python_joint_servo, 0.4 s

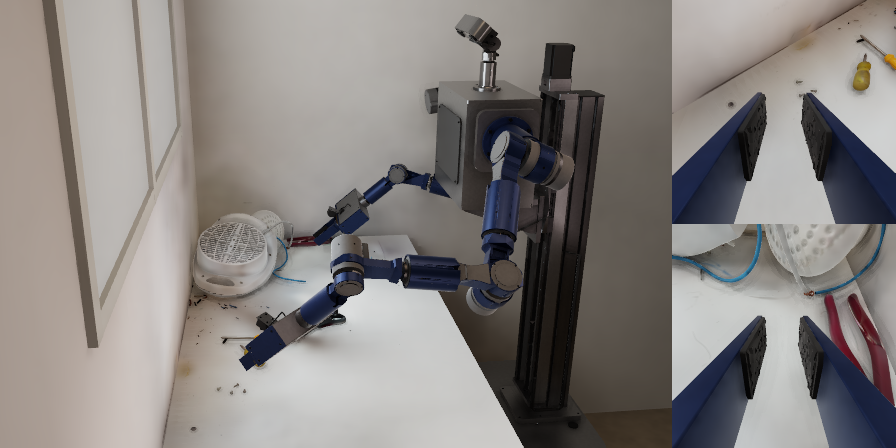R joints 81 -109 -79 -115 -7 53 -21, 397 -296 56, 75 -9 -65, -3 -99 11, 25. L joints -114 -44 101 -78 -79 64 46, 590 526 131, 55 -46 -70, -63 -78 0, 26. Camera 557 1775 858, -10 -93 -34, -99 10 0
right.servo_j([1.419, -1.906, -1.386, -2.007, -0.127, 0.932, -0.366])
right.gripper.move(0.025)
left.servo_j([-1.986, -0.762, 1.756, -1.357, -1.379, 1.111, 0.811])
left.gripper.move(0.026)

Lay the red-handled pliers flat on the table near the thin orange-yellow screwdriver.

right.servo_j([1.333, -1.888, -1.280, -2.085, -0.111, 0.892, -0.423])
right.gripper.move(0.022)
left.servo_j([-1.984, -0.764, 1.758, -1.359, -1.377, 1.112, 0.809])
